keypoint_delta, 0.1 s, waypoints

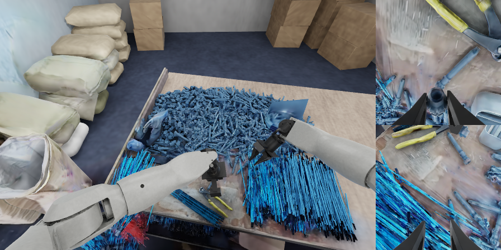R 300 747 440, -55 79 -28, -46 -1 89, 27. L 129 793 386, 26 96 14, -97 26 1, 22. Base. Camera 873, 0 75 66, 100 0 0

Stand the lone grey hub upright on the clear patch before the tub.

R500500502503499493499500501 L484496506533494487489503492 B500500501
